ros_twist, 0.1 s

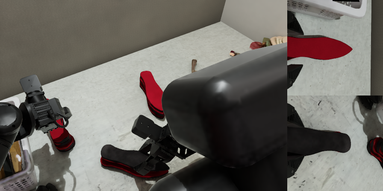R 315 -4 55, 34 38 -86, 75 -66 0, 59. L 566 215 106, 47 3 -88, 6 -100 0, 65. Camera -13 152 766, 61 -31 -73, -46 -89 0

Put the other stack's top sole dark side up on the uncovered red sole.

right_twist: {linear: {x: -0.007, y: -0.007, z: -0.015}, angular: {x: -0.06, y: 0.00, z: -0.02}}
right_gripper: {position: 0.082}
left_twist: {linear: {x: 0.000, y: 0.000, z: 0.000}, angular: {x: 0.00, y: 0.00, z: 0.00}}
left_gripper: {position: 0.066}
